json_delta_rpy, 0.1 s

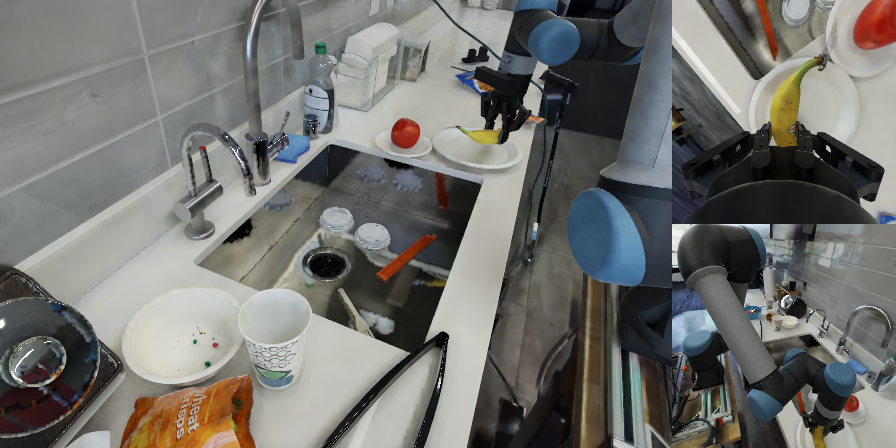R 358 -431 73, 1 -1 -100, 84 -54 1, 35. Camera 292 603 512, 33 -72 -61, -89 -46 5

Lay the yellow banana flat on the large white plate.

{}
